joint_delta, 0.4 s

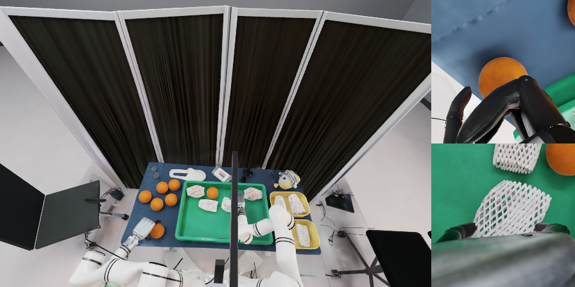R joints 78 -92 11 -101 5 78 -51, 445 -66 74, 2 34 -94, 99 12 6, 72, tips -15 84 133, -23 144 140, -26 81 85, -45 81 83, -54 83 61. L joints -8 -71 7 -70 105 79 0, 266 385 61, 9 -41 -91, 88 -40 26, 90, tips 16 72 137, 27 149 140, 27 81 82, 47 80 82, 56 81 61. Camera -63 30 1229, 67 3 -75, 7 -100 2

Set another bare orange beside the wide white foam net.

R479422472589461479521457t500499501 L506455496554497508488460t499508495i501493501
